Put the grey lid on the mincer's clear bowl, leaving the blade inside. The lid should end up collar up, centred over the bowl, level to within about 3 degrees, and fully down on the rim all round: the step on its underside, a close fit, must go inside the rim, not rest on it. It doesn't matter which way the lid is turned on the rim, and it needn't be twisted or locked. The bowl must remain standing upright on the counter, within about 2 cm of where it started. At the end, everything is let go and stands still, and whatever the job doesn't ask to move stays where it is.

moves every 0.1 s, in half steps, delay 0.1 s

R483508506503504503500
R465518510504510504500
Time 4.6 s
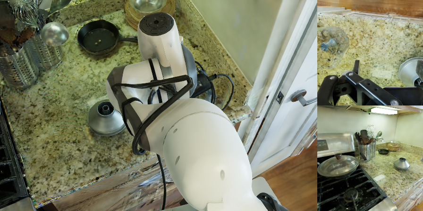C559 R500730392507599510413511452087e513628273

R438530520509516508500
R418540526510522510500
R418542526509522511500
R415544529509524511492
R415546532509524511492
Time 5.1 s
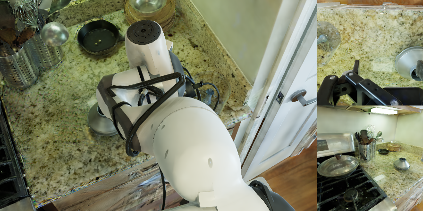C559 R490734394504599514408510461086e511627276

R411548533510526513495
R431538524507520510500
R429538526509524511500
R425538527511528514500
R432534526511526514500
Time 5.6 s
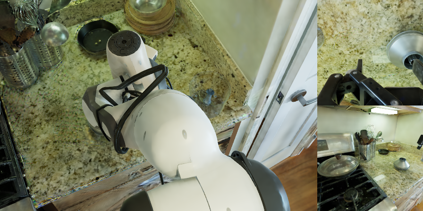C559 R478741399501598520404506474079e507625284

R427544523509522511495
R424550526506520511495
R427550526504518510500
R432552526503512506500
R442548527501508504500
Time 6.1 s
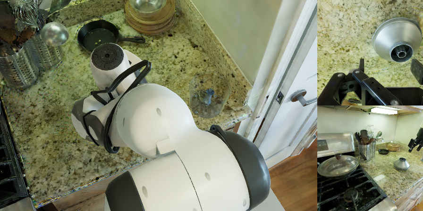C559 R465748401498597525401501486074e503624293

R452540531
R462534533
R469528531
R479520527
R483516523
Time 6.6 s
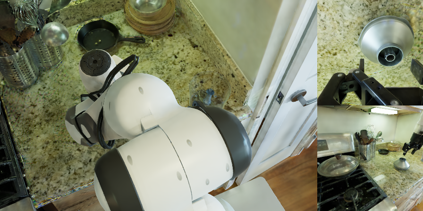C559 R457755403497597525401500488074e499624302

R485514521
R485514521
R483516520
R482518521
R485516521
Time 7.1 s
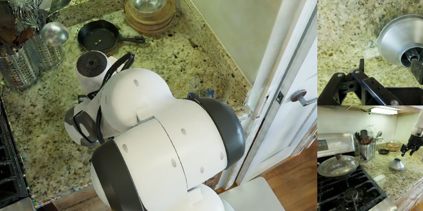C559 R455757404497597525401500488074e497625306

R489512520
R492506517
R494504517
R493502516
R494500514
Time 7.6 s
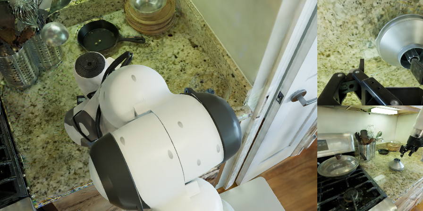C559 R454759405497597525401500488074e497625308

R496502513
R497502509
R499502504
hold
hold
